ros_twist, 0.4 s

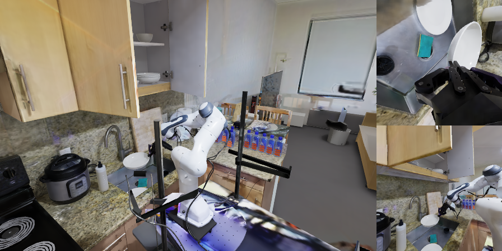R 540 -105 110, 30 54 -79, 28 74 61, 6. Camera -667 680 883, 66 -67 -34, -71 -70 0

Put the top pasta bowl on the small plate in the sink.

twist: {linear: {x: -0.048, y: 0.088, z: -0.107}, angular: {x: 0.05, y: 0.05, z: 0.73}}
gripper: {position: 0.000}
